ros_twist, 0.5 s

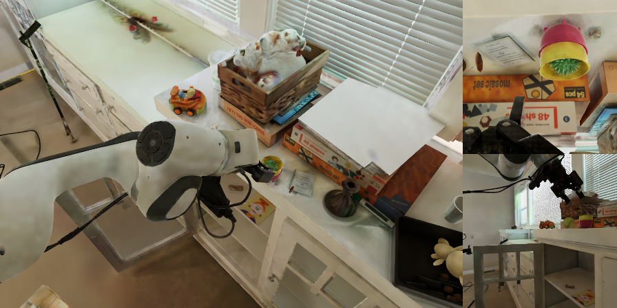R 619 -188 509, 68 -19 -71, 27 96 0, 80. Camera 204 -373 1081, 54 34 -77, 53 -85 0

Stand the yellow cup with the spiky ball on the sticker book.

twist: {linear: {x: 0.073, y: -0.020, z: -0.082}, angular: {x: 0.00, y: 0.00, z: 0.00}}
gripper: {position: 0.080}
